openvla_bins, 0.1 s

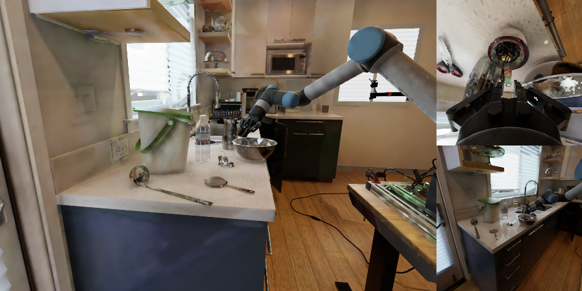R 125 -61 1144, -59 79 -16, 58 27 -77, 26. Camera 294, 0 -97 -23

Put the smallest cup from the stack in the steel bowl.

128 128 128 128 128 128 69
